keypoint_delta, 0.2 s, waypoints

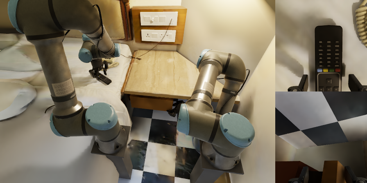R 167 1026 746, -51 66 56, -62 17 -76, 60. L -318 771 864, 0 100 0, 67 0 74, 67. Camera 851, -6 74 67, 100 8 0

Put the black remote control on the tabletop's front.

R500500500497501496503499503 L499500499473501471528501532
